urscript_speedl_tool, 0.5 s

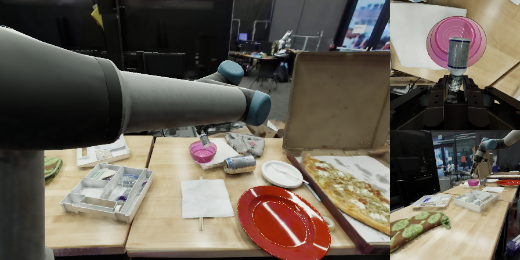R 42 358 679, -23 88 40, -87 0 -50, 23. Camera 518, 1 47 88, 100 -3 0

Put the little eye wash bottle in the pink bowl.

speedl(in_tool([0.037, -0.005, 0.070, 0.00, 0.00, 0.00]), a=5)
rq_move(255)
